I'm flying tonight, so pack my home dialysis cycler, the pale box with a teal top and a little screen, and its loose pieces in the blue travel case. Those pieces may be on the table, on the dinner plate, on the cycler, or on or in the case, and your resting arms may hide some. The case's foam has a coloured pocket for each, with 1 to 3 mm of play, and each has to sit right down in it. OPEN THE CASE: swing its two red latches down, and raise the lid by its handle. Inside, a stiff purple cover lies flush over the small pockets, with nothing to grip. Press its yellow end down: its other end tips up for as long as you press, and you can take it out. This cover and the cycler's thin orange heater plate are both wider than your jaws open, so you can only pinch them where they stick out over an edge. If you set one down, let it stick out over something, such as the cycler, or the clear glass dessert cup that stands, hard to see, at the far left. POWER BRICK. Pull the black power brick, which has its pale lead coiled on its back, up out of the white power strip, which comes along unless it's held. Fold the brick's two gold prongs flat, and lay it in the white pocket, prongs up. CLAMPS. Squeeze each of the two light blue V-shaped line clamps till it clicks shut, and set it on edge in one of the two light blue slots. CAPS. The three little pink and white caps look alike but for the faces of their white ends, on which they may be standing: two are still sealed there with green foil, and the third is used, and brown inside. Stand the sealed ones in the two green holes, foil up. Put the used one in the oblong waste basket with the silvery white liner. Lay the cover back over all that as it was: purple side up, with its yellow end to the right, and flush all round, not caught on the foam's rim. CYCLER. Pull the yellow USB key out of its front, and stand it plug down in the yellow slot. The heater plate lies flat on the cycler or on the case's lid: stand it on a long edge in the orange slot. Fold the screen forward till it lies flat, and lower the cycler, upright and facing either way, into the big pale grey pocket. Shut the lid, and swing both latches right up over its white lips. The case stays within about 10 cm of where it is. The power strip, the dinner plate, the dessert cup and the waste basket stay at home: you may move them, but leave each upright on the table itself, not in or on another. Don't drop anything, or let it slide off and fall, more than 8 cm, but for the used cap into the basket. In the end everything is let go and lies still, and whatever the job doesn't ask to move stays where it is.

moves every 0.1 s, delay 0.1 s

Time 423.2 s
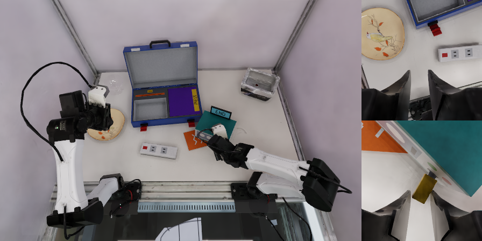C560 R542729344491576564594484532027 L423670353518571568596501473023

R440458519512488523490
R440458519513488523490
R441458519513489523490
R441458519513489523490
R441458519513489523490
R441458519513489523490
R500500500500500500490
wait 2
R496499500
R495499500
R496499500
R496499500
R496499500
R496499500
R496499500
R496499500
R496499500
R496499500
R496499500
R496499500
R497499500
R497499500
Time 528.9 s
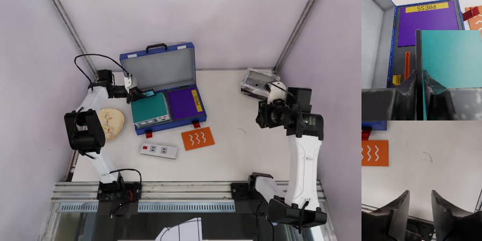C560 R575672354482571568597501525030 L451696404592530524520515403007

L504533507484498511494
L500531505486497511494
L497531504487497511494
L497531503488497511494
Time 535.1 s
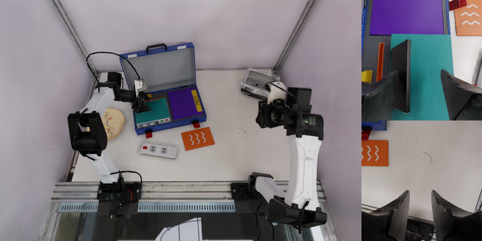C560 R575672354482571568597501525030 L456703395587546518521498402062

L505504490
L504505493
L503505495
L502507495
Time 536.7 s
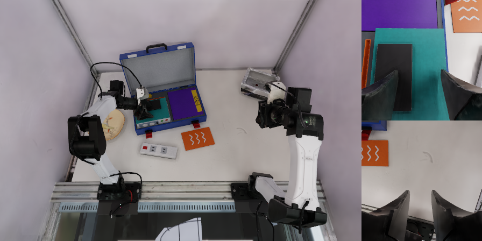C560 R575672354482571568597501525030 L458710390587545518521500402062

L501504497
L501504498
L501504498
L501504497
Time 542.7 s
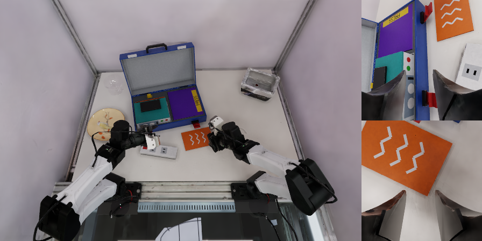C560 R533731357452564559578501563041 L469702356583535544515562423037

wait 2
R501507501
R501512502
R502513502
R501511502
R499506504503499501500
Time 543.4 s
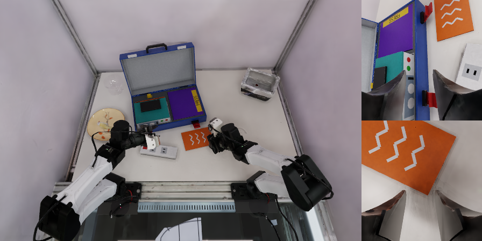C560 R534735356453566558578501563041 L469702356583535544515562423037

R499505505503499502500
R499503504
R499502504
R499501505
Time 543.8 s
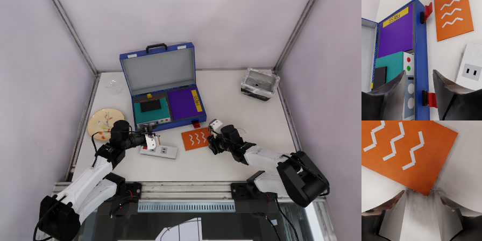C560 R534738357453566558578501562041 L469702356583535544515562423037

R499504504
R499506503
R500505501
R501505499
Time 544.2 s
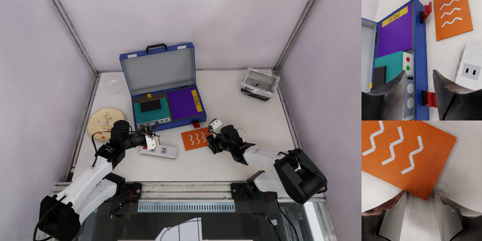C560 R533738358452564560578500562041 L468702355583535544515561423037

R503505497
R503505497
R503505497
R503505497
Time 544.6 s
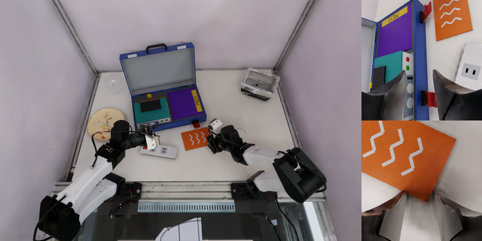C560 R533738359451563561578500562041 L468702355583535544515561422037

R503505497
R503505496
R503505496
R503505496
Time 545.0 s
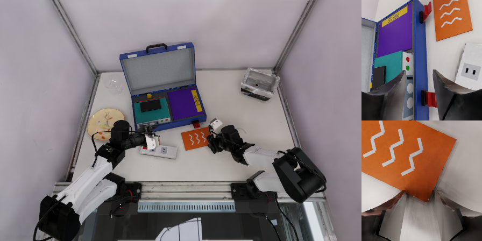C560 R533738359451562561578501563041 L468702355583535544515561422037

R503505496498500498500
R503505496
R502504496
R500503497
R498502497498499498500
R497501498498498498500
R496499499498499498500
R493499501498499499500
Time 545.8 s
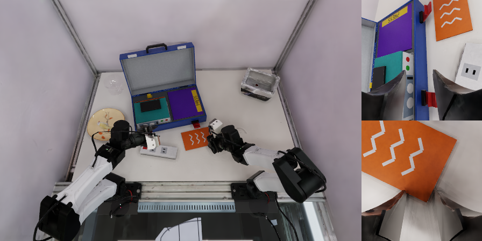C560 R533738359450562560577500564041 L468702355583535544515561423037

R490499504
R488499506
R486499507
R486499507
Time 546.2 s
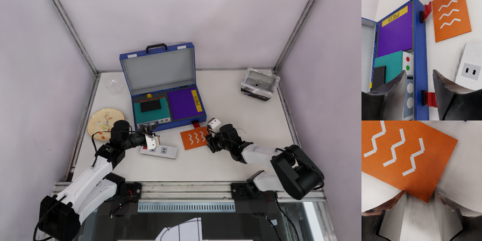C560 R531738360450563560576500565041 L468702355583535544515561423037

R485499507
R484499507
R483499506
R481499504
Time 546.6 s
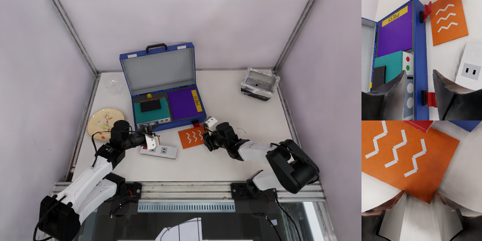C560 R528738362449563559576500565041 L468702356583535544515561423037

R480499503
R479499502498503500500
R479499502498503500500
R479499502498503500500
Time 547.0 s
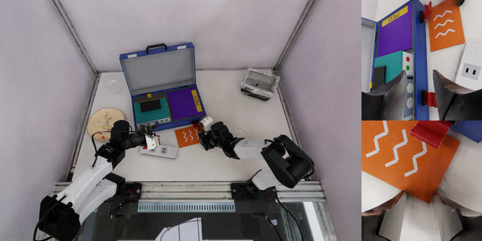C560 R523738363450563559576499565041 L468702356583535544515561423037

R479499502498503500500
R480499501498503500500
R479499501498503500500
R479499500499503500500
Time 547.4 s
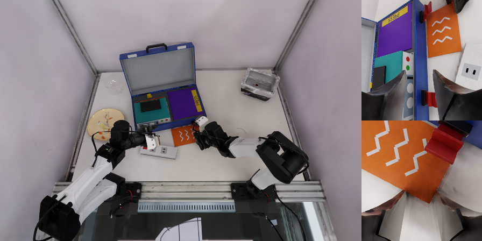C560 R518738363450564559576499565041 L468702356583535544515561423037

R479499500
R500500500500500500500
R500500500
R503500500
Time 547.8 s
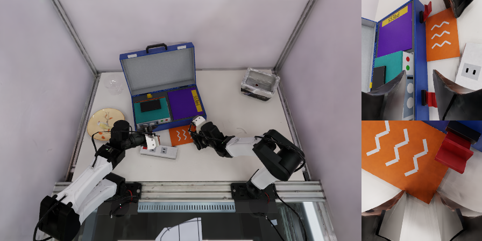C560 R515738364451563560577499564041 L468702356583535544515561423037

R502500499
R502500499
hold
R502500498
R502499498
R502499497
R501499497
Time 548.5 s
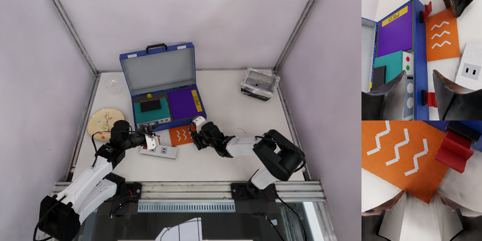C560 R515738364450563559576500565041 L468702356583535544515561423037

R498499497
R494499498
R492498497
R490498498
R488498498
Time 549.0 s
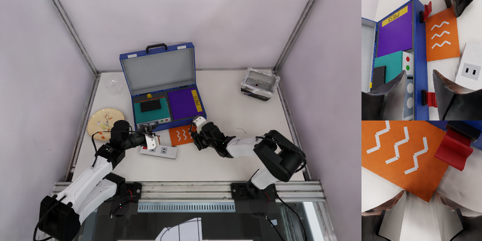C560 R515738363450563559576499565041 L468702356583535544515561423037

R485498497
R483499497
R481499497
R480499498
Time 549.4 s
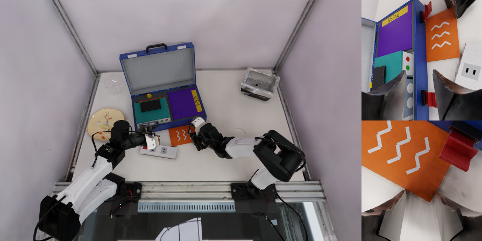C560 R514738363452564560576497565041 L468702356583535544515561423037

R480499497
R480499498
R480499497
R483499498
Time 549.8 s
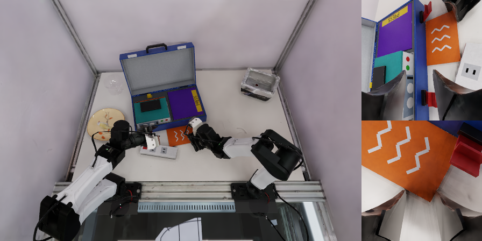C560 R511738362452564560576497565041 L468702356583535544515561423037

R486499499
R488499499
R488499499
R488499499
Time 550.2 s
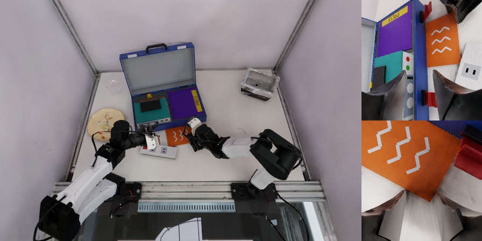C560 R510738362452564560576497565041 L468702356583535544515561423037

R488499499
R490499499
R492499500
R493499500
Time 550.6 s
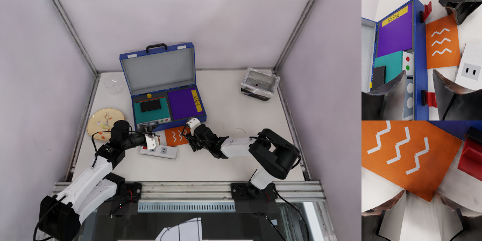C560 R509738362452564560577498564041 L468702356583535544515561423037

R495499500
R497498500
R498498500
R498499500
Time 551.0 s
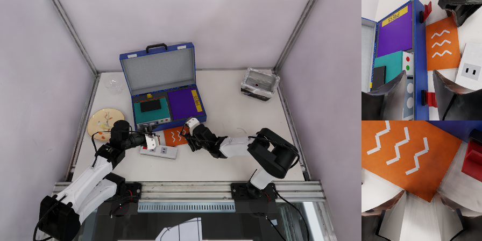C560 R508738362452564560577499564041 L468702356583535544515561423037

R498498500
R499498500
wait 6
R501492499
R503486498
R504481497501498500500
R503476499502496500500
R496474502506489501500
R489472506509482502500
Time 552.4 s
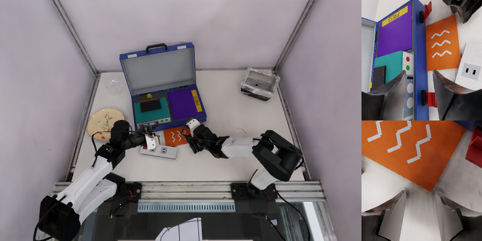C560 R510738358453569555575499566041 L468702356583535544515561423037

R484472508511476502495
R482471510512473502495
R481469511513472502493
R481469511514471502500
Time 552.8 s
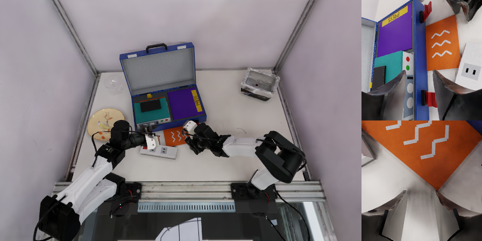C560 R508737356445570544559496580037 L468702356583535544515561423037

R481471510514470502494
R482474509514470502500
R482478510513470502500
R483482510513469501500
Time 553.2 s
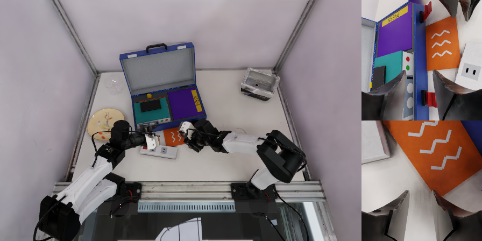C560 R504733355435569532536491593031 L468702356583535544515561423037

R484487510512469501500
R485489509512469500500
R485490509512469501500
R485490509512469501500
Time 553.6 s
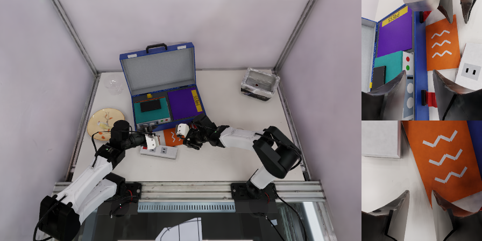C560 R501733356431571516508486599031 L468702356583535544515561423037

R487492509511475502500
R490495509509480503500
R492495508508486504500
R493492510507491504500
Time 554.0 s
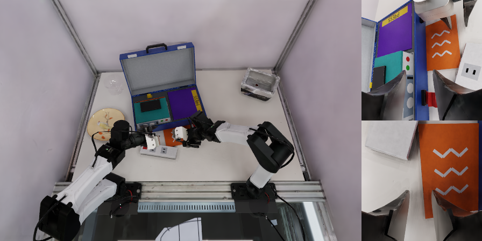C560 R498734355431572504487482598031 L468702356583535544515561423037

R493488512507495505500
R492486513506497506500
R492486513506498506500
R493487513505498506500
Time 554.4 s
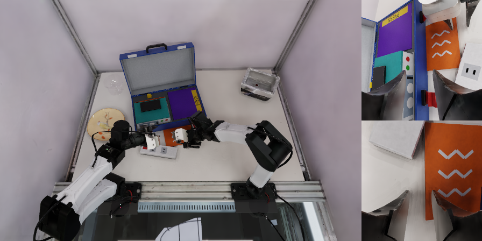C560 R498735355431572500481482596031 L468702356583535544515561423037

R493488512505499505500
R494490510504499504500
R495493506503499503500
R497496503
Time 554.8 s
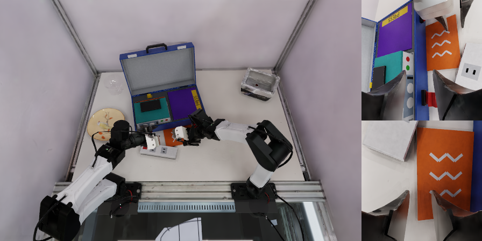C560 R497733357429570501480478595031 L468702356583535544515561423037

R499498502
hold
hold
hold
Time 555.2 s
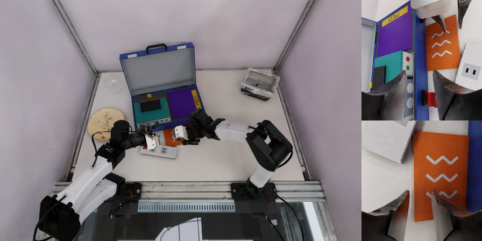C560 R496732358428569502480476595031 L468702356583535544515561423037

hold
R500505500
R500509501
R500510501
R501513500
R502515499
R502514498
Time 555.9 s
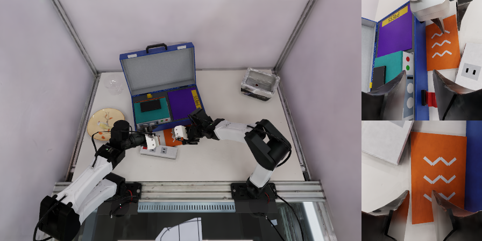C560 R495733359427568503480475595031 L468702356583535544515561423037

R503514497
R504515496
R505516495
R506517494497501498500
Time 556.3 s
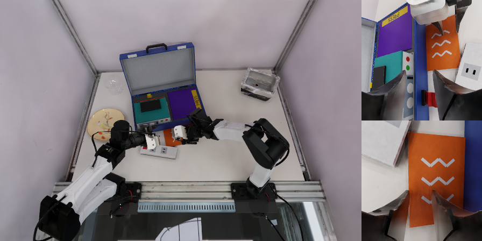C560 R495734360426567503480474595031 L468702356583535544515561423037

R506516493497501498500
R507516493497501498500
R507515492497501498500
R508514492496501497500
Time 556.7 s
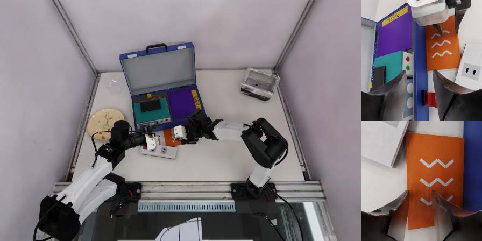C560 R494734361426567504481473594031 L468702356583535544515561423037

R508514492496501497500
R508514492496501497500
R507513492496501497500
R505509494497500498500
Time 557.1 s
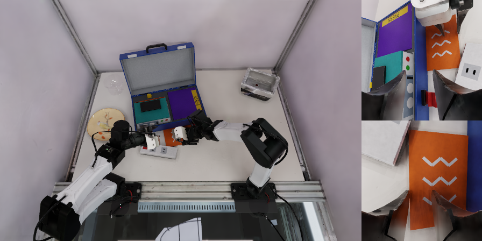C560 R495736360426568503480474595031 L468702356583535544515561423037

R502503498
R501502499
R501502498
R501502499
R501502499
R501502498
R501502499
R501501499
R501501499
R501501499
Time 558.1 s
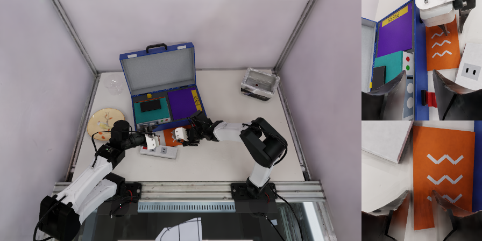C560 R496737359427568502480476595030 L468702356583535544515561423037

R501501499
hold
R501501501
hold
R500500502
R500500504
R500500505
R499500507
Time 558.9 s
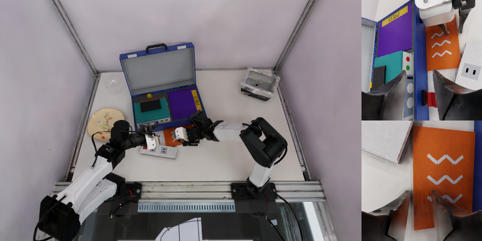C560 R496737359426568501480476595030 L468702356583535544515561423037

R499500509
R499500510
R499500511
R500500510502501498500
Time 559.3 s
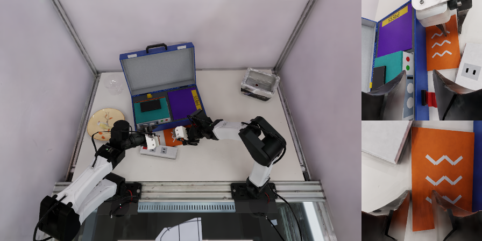C560 R495737360426567500480478595030 L468702356583535544515561423037

R500500510503502498500
R500500509503502498500
R500500509503502498500
R500500509503501498500
R500500509503501498500
R500500508503501498500
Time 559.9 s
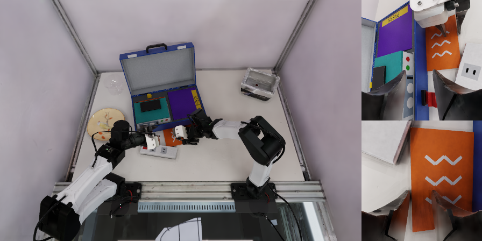C560 R495737360426567499480479596030 L468702356583535544515561423037

R500500507503501498500
R500499507504501499500
R500499507504501499500
R500499507504501499500
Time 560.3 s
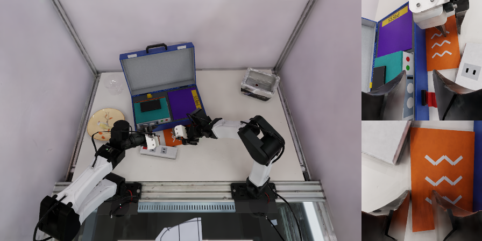C560 R495737360426568499480480596030 L468702356583535544515561423037

R500499507504501499500
R500499507504501499500
R500499507504501499500
R500499507504501499500
R500499507504501499500
R500499507504501499500
R500499507504501499500
R500498507504501499500
R500497508504501499500
R500496508504501499500
R500495508504501499500
R500493508504501500500
R500490508504501500500
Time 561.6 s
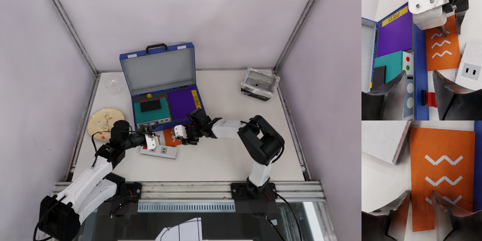C560 R495738360427568498480481596030 L468702356583535544515561423037

R500486509504501500500
R500483509504501500500
R499480509505501501500
R497477509505500503500
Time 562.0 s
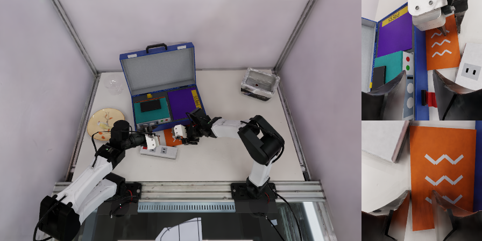C560 R496738360429570499480482596030 L468702356583535544515561423037

R496474509505500504500
R495471510505499504500
R493468510505499505500
R492465511505499507500
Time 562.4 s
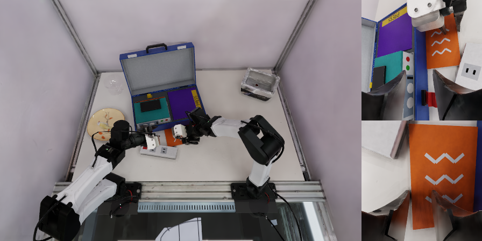C560 R497738361432573499480483597030 L468702356583535544515561423037

R491463512506498508500
R490461513507498508500 L502502501
R490459514507498509500 L505504501
R489458515507498509500 L509507502
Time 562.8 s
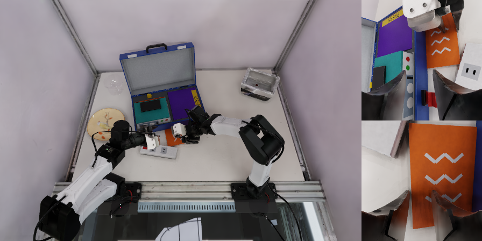C560 R498736361433574498480485597030 L468702356583535544515561423037

R489458517508498510500 L511510504
R488457518509498510500 L513514504
R488456519509498511500 L513517504
R488455521510498511500 L512519503
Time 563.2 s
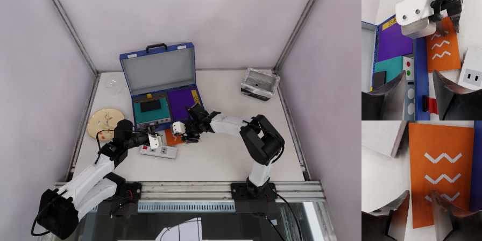C560 R498734361434575496480487597030 L472703357583535544515562423037

R487455522510498511500 L512518503
R487455524511498512500 L511517504
R487456525511499512500 L510515504
R486458524512499512500 L507512503
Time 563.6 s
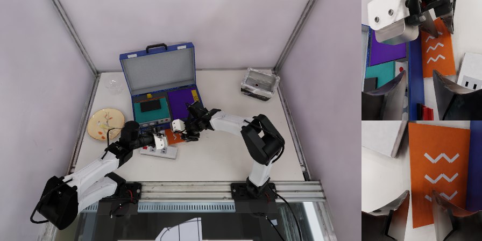C560 R498731362435576495480490597030 L476708357583537543514561422037

R486459525512499512500 L506509502502498499500
R486460526513499512500 L506509502
R486459527513498512500 L506512501
R486461527513498512500 L504512500
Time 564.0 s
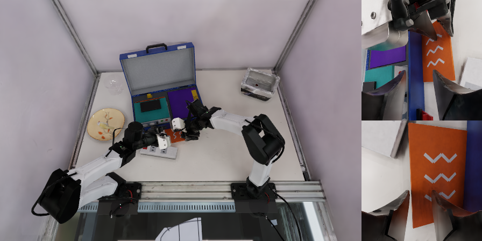C560 R497730362435576494480491598030 L479709359583535544514562423037

R485460528513498512500 L501509499
R485461529514498512500 L499507498
R485463529514498512500 L498507497
R485466528514498512500 L498508496
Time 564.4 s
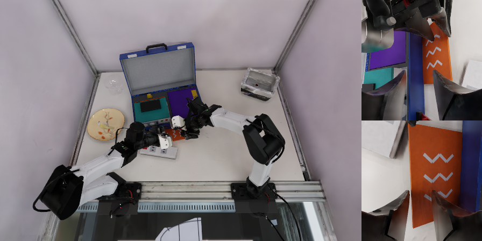C560 R497727363435575494480491598030 L480710359582535545515562423037

R485468527514498512500 L498508496
R486469526514499512500 L499507497
R486470526514499511500 L500503499
R486470526514499511500
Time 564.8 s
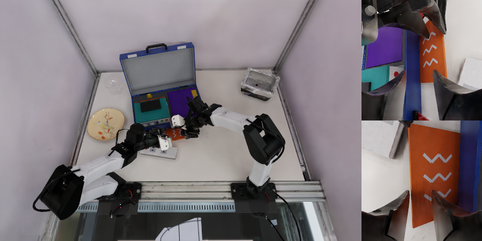C560 R497727363434575494480491598031 L479712358582536545515562423037

R486470526514499511500
R486472524514499510500
R486474524514499510500
R486475523514499510500
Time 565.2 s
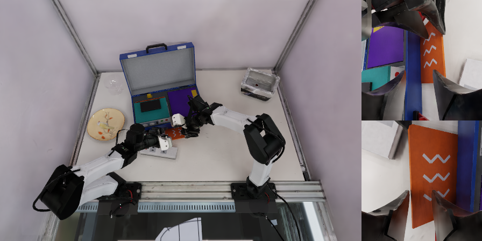C560 R497726364433574493480491598031 L479712359582535545516562423037

R486475523514499510500
R486475523514499509500
R486475523514499509500
R486475523514499509500
R486476523514499509500
R487476523514499509500
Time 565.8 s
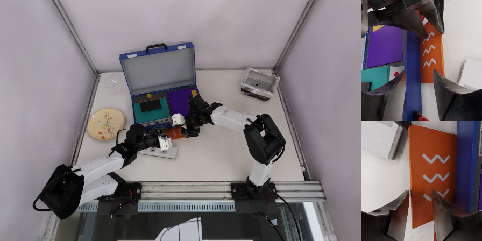C560 R497725364433574493480491597031 L479712359582535545516562423037

R486476523514499509500
R487476523514499509500
R487476523514500509500
R487476523514500509500
R487477522514500509500
R487477522514500509500
R487477523514500509500
R487477522514500509500
R487477522514500509500
R500500500500500500500
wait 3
L504503498502498503500
L507507495504496506500
L510510494505494508500
L508510497506491509500
L502504504506490506500
